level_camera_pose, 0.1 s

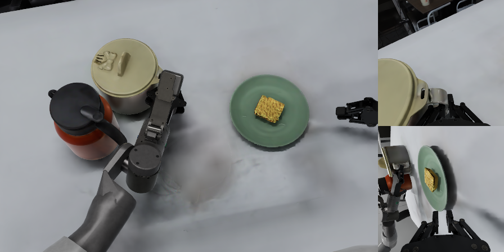R 334 803 347, -87 46 18, 45 89 -10, 13. L -40 815 421, 19 41 89, 96 14 -26, 5. Camera 870, 0 93 37, 100 0 0
R584701337413546518545589490013 L490704355519541589596514474005

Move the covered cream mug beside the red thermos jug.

R584701337413546518545589490014 L490704355519542589596513474017
